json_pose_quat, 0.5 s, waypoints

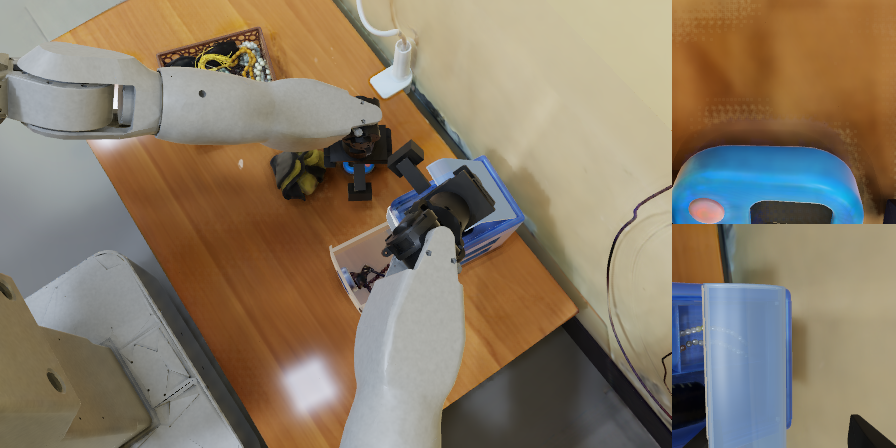R 680 -112 281, 64 26 -72, 76 -11 64, 49. L 660 111 13, 7 12 -99, -84 55 1, 79. Camera 376 -255 1089, 15 25 -96, 82 -58 -2
{"right": {"position": [0.680, -0.112, 0.281], "rotation": [0.141, 0.661, 0.651, 0.346], "gripper": 0.049}, "left": {"position": [0.660, 0.111, 0.013], "rotation": [0.060, -0.474, 0.878, 0.038], "gripper": 0.079}}

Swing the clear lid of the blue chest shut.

{"right": {"position": [0.635, -0.107, 0.230], "rotation": [0.188, 0.640, 0.639, 0.383], "gripper": 0.050}, "left": {"position": [0.661, 0.111, 0.015], "rotation": [0.063, -0.471, 0.879, 0.037], "gripper": 0.081}}
